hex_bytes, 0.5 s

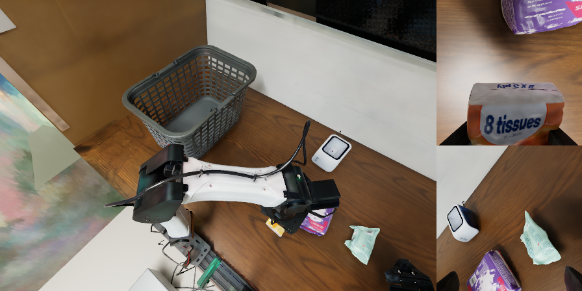R 415 544 16, 54 50 67, 33 61 -72, 74. L 178 613 165, 16 99 3, 74 -10 -67, 48. Camera 755, 0 83 56, 100 0 0

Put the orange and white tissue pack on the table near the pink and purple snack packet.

8008008008008008003B670CA0F9F87617687A9937
